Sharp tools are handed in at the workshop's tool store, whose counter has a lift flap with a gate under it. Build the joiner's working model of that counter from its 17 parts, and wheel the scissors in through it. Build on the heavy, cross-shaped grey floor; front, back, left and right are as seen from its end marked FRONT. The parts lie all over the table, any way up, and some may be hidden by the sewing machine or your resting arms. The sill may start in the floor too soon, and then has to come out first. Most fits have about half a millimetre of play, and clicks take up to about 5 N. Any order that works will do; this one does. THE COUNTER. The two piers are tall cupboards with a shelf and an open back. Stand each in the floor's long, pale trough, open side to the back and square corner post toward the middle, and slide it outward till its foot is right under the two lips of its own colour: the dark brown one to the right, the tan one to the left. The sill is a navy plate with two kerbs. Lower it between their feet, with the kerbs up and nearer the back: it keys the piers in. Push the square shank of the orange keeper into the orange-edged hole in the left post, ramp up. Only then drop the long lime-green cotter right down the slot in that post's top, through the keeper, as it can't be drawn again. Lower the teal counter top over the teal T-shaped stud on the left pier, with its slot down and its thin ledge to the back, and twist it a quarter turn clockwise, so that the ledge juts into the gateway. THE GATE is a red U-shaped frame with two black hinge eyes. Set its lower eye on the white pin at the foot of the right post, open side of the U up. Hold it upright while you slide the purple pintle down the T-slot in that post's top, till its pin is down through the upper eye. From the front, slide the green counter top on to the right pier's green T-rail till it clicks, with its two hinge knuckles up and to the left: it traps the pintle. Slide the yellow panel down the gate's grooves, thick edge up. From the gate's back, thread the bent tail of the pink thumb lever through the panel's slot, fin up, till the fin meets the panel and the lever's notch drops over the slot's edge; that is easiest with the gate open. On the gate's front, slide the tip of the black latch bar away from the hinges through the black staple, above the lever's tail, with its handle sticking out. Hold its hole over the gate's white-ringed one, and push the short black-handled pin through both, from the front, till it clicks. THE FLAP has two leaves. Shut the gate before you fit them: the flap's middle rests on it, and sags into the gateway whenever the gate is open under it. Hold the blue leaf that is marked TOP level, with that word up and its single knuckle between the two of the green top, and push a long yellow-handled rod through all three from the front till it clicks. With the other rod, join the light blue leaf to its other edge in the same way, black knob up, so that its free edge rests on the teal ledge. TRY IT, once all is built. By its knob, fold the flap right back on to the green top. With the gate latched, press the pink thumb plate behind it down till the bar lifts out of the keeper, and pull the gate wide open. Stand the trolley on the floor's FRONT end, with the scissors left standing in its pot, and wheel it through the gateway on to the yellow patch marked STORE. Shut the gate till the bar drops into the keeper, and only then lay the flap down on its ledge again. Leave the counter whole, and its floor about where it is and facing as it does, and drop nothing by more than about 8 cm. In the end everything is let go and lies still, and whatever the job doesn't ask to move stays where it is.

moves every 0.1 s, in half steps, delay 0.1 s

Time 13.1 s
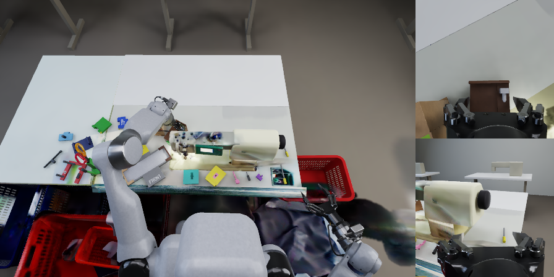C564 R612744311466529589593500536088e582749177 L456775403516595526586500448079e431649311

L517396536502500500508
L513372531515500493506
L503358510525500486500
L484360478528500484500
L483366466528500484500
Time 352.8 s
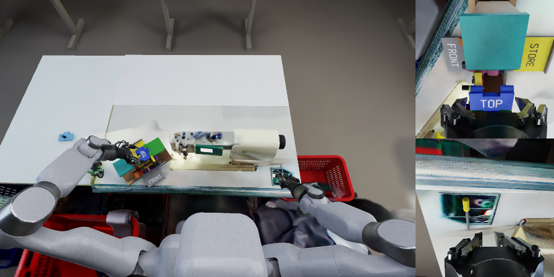C564 R590778333486575565401492488021e618640247 L418757354542586530443500582086e391633263

R532544453503512492500e509520529
R523530462503510494500e508516523
R517522469502508496500e507514517
R506512480e503508510
R503506488e502504504
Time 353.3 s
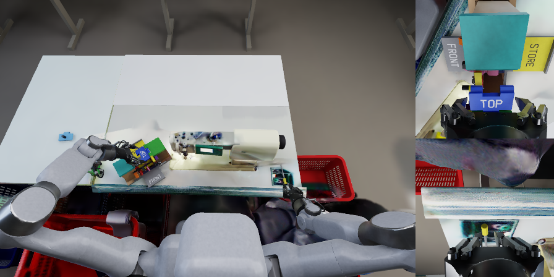C564 R598786324497573568400500497021e620644253 L418757354542586530443500582086e391633263

R500502496
hold
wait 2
L492484495
L485470489
L456452500504492498460
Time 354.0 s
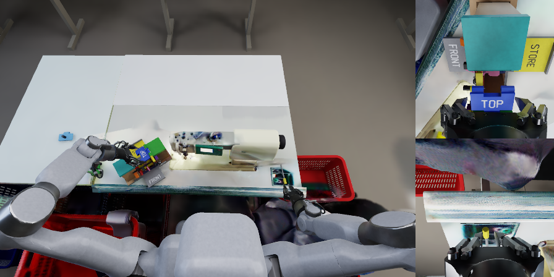C564 R598786323498573568400500497021e620644253 L417756353542586529443501582086e391633262

L433442510509486495460
L405440526511478491460
L390440534513472487477
L380446539515470487488
L378450539515470489500
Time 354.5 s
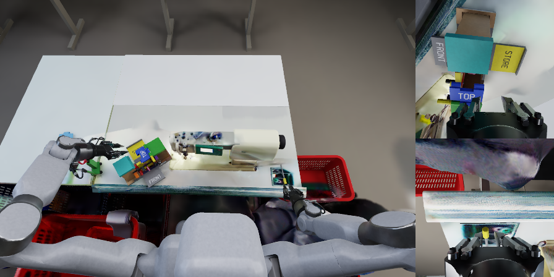C564 R598786323497573568400500497021e620644253 L397743358543580542430499572036e386634253

L376460539513468489500e477522490
L374470539513466489500e478526498
L372486537511466491500
L372500535509466491500
L370502537511464493500
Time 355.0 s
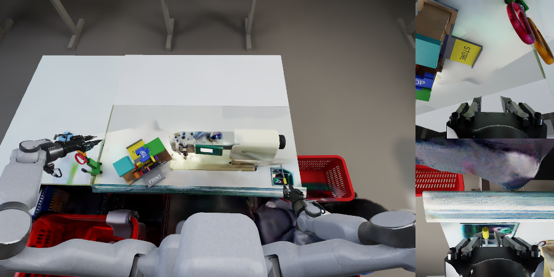C564 R598786323497573568400499497021e620644253 L366735368535570562413500549034e379642250

L370502537511462493500
L374502537509462493500
L374502537509462493500
L378518537510462495500
L380534535510462497500e481548530
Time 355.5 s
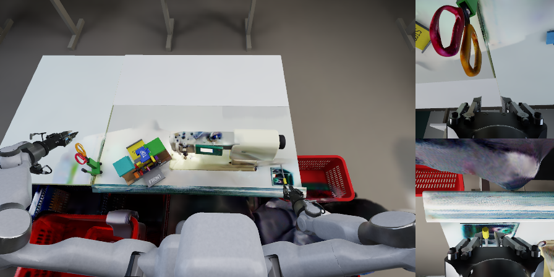C564 R598786323497573568400499497021e620644253 L333736378515562577401503517034e372654253

L397562529509460495500e483552535
L403582527506460497500
L424602521504462496500
L430606520506460499500
L442604517506462499500
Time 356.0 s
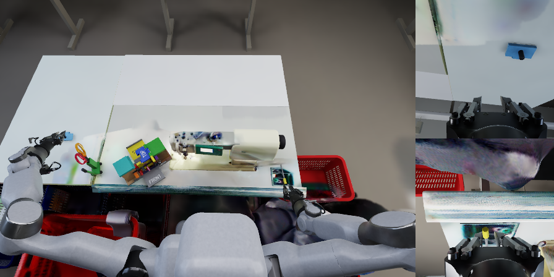C564 R598786323497573568400499497021e620644253 L307753386486555583402506480034e368668261

L447602513504466500500
L446598515504466502500
L446598517504466502500
L459584512502474500500
L467568507502480502500
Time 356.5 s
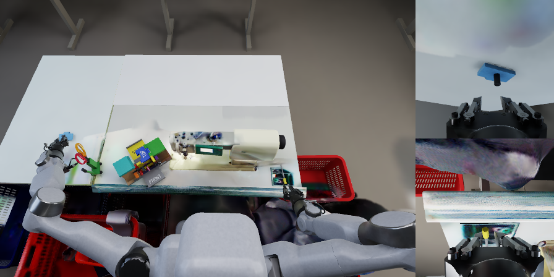C564 R598786323497573568400499497021e620644253 L292775390460550577414508450034e369682275

L480536504500490502500
L500516502
hold
hold
hold
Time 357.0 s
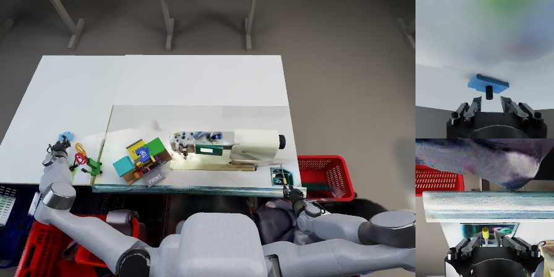C564 R598786323497573568400499497021e620644253 L288782390455549574417507445034e372689281

hold
L499508510
L496514518
L492518523
L488520523
L486516519
L489514513
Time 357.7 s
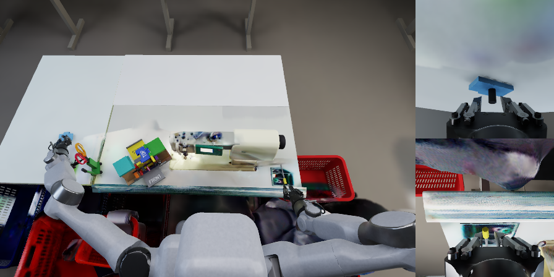C564 R598786323497573568400499497021e620644253 L287785395455549574417508445034e374695285

L493508505
L498504502
hold
L502504500
L504504500
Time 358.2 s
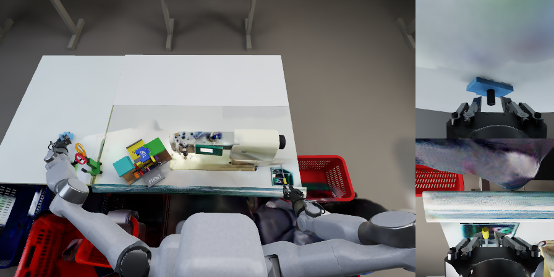C564 R598786323497573568400499497021e620644253 L285785396455549574417507445034e376699287

L504504500
L502504500
hold
L500502500502500500466
L498498500502500500466
L498500500500500500478
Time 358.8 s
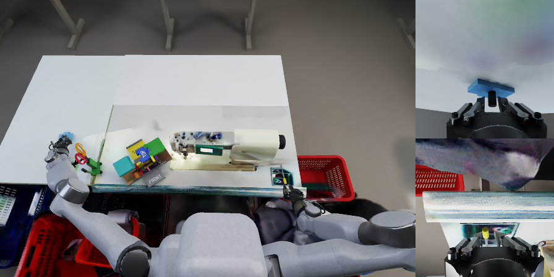C564 R598786323497573568400499497021e620644253 L286786397455549575417507445019e376699287

L498500500500500500486
L500500500500500500486
L502500500500500500486
hold
hold
hold
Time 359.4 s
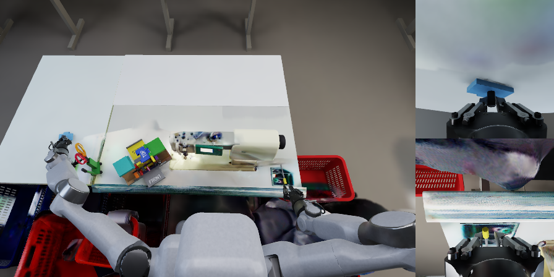C564 R598786323497573568400499497021e620644253 L286786396455549575417507445015e375699287

R500500500500502498511 L500482500
R500500500500502498511 L500464500
R496500500500500500508e515512471 L512434495498508498490
Re518514461 L529418491496518496490
R504498502 L539406487496524496490
